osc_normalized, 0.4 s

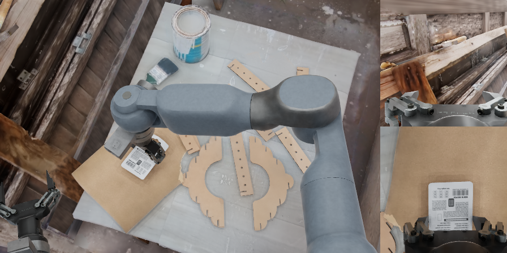R 499 -78 32, 0 0 -100, 88 48 0, 73. L 540 206 140, 95 -15 -28, -17 -99 -3, 103. Camera 91 -7 1215, 34 -17 -93, -44 -90 0

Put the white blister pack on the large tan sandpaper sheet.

[0.005, -0.003, -0.109, -0.002, -0.011, -0.007, -0.71, 0.000, 0.000, 0.000, 0.000, 0.000, 0.000, -1.00]
